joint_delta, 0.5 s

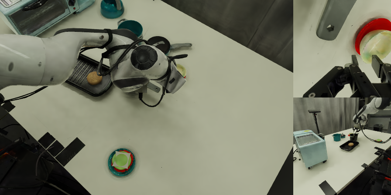R joints -39 67 0 -62 24 155 12, 683 -542 68, 46 -16 -87, 85 38 37, 30. Camera 207 -657 845, 40 21 -89, 44 -90 -1

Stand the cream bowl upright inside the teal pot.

R502518498527496493505499
